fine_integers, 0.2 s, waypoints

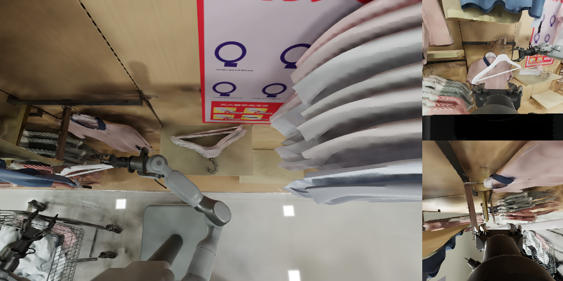R 534 246 307, 11 98 -13, -15 -12 -98, 80. L 296 466 248, 90 -33 -28, -35 -94 1, 89. Camera 374 -290 1250, 26 0 -97, 0 -100 0
53365,24564,30668,-16926,2121,175,7970,29552,46564,24761,23208,-4072,17315,8940

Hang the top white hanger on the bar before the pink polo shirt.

53461,23781,31022,-16926,2124,175,7994,29552,46564,24761,23208,-4072,17315,8940
